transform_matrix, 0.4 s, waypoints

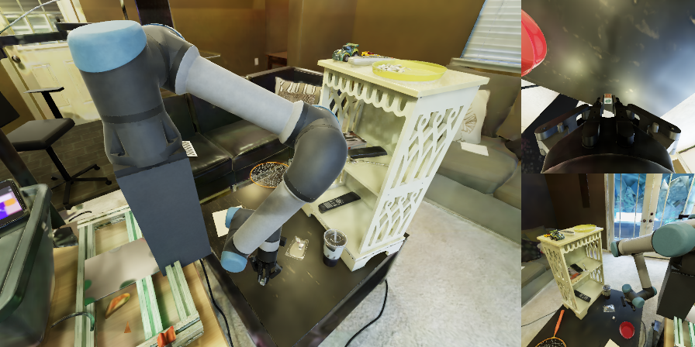R 232 -88 61, -25 -15 -96, 55 -84 -1, 15. Camera -8 -514 907, 40 71 -58, 86 -51 -3
matrix: 0.799 0.548 -0.248 0.232 0.527 -0.836 -0.151 -0.088 -0.290 -0.010 -0.957 0.061; gripper: 0.015

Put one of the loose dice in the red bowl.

matrix: 0.963 0.216 -0.163 0.255 0.213 -0.976 -0.037 0.090 -0.167 0.001 -0.986 0.092; gripper: 0.000
